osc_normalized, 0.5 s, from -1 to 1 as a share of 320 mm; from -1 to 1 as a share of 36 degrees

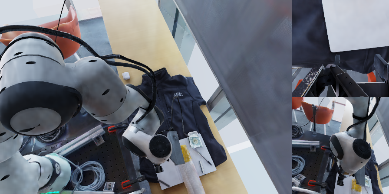R 442 -45 103, 2 2 -100, -7 -100 -2, 59. Camera 370 -139 1020, 11 41 -90, 96 -26 0

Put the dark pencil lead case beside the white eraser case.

[0.016, -0.238, 0.001, 0.008, 0.014, -0.230, -0.35]
